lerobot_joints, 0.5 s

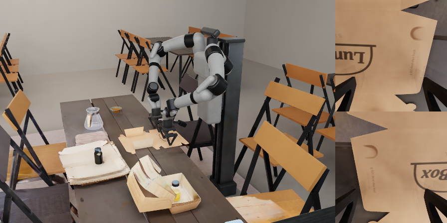R joints -73 38 -107 -100 -44 -18 -38, 291 -88 23, -1 8 -100, -3 100 8, 84. L joints -48 55 -80 -116 -56 -24 -57, 292 100 26, 1 -5 -100, -4 100 -5, 86. Camera 882 1695 821, -33 -88 -34, -94 35 0
{"right_j1.pos": -73.0, "right_j2.pos": 37.5, "right_j3.pos": -106.7, "right_j4.pos": -100.3, "right_j5.pos": -43.9, "right_j6.pos": -18.5, "right_j7.pos": -38.3, "right_grip.pos": 93, "left_j1.pos": -47.6, "left_j2.pos": 55.3, "left_j3.pos": -79.5, "left_j4.pos": -115.6, "left_j5.pos": -55.5, "left_j6.pos": -24.1, "left_j7.pos": -57.4, "left_grip.pos": 96}

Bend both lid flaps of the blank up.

{"right_j1.pos": -72.4, "right_j2.pos": 37.1, "right_j3.pos": -106.8, "right_j4.pos": -99.1, "right_j5.pos": -44.8, "right_j6.pos": -17.9, "right_j7.pos": -38.9, "right_grip.pos": 98, "left_j1.pos": -46.3, "left_j2.pos": 55.3, "left_j3.pos": -79.7, "left_j4.pos": -115.1, "left_j5.pos": -56.8, "left_j6.pos": -23.7, "left_j7.pos": -56.8, "left_grip.pos": 97}
